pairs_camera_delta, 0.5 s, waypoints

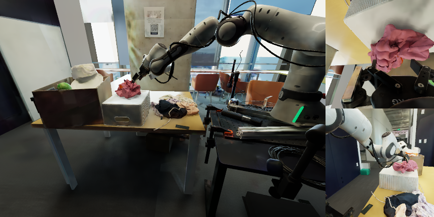R -210 -214 1017, -61 52 60, -41 44 -80, 88. Camera 482, 0 -92 -40

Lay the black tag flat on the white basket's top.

position x=+55 y=-42 z=-54 rotation rx=-1.1 ry=+0.6 rz=-1.8 grip=+1
